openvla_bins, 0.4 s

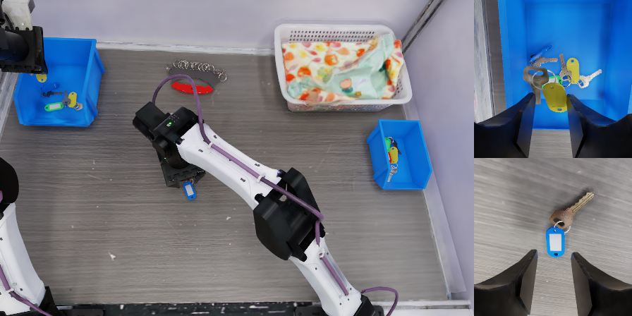R -123 52 854, -10 25 96, 94 -30 17, 37. L -473 -213 832, -10 -20 97, 99 2 11, 35. Camera 849, 7 -41 -91

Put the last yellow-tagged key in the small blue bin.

129 138 143 121 135 124 109 126 150 175 104 132 125 85
